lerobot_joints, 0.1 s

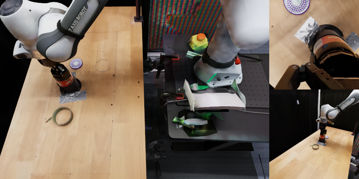R joints -3 35 14 -97 -11 131 -39, 664 109 109, -1 -1 -100, -81 58 0, 70. Camera 322 485 745, 3 -45 -89, -100 -6 -1
{"j1.pos": -2.7, "j2.pos": 34.7, "j3.pos": 14.1, "j4.pos": -97.4, "j5.pos": -11.0, "j6.pos": 131.4, "j7.pos": -38.8, "grip.pos": 80}

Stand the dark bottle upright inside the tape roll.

{"j1.pos": -4.0, "j2.pos": 27.5, "j3.pos": 16.4, "j4.pos": -96.4, "j5.pos": -8.0, "j6.pos": 124.5, "j7.pos": -40.2, "grip.pos": 35}
